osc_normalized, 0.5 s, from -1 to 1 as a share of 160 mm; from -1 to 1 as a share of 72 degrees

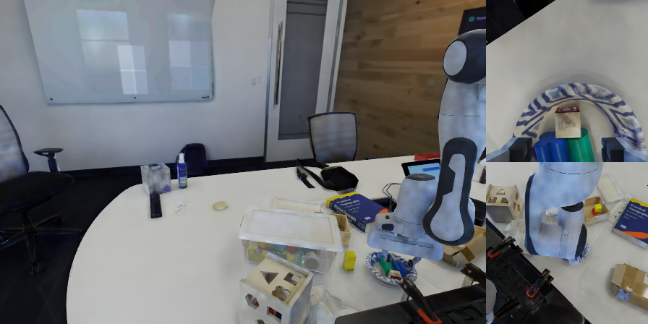R 376 -79 82, -2 1 -100, 59 80 -1, 54. Camera -147 603 660, 89 -28 -35, -29 -96 2

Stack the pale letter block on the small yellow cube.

[0.014, -0.001, -0.191, -0.019, 0.013, 0.029, -0.16]
